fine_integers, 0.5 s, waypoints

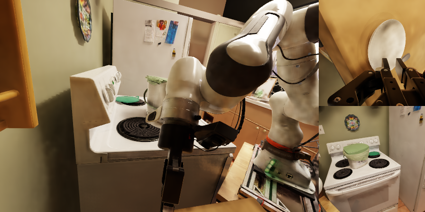R 169 666 53, -38 53 -76, -43 63 65, 17. Camera 100 811 305, 61 -73 -30, -73 -67 13
16896,66628,5330,8265,-26350,-9697,1670

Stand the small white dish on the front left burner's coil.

17237,64810,5195,8385,-26284,-9824,1661
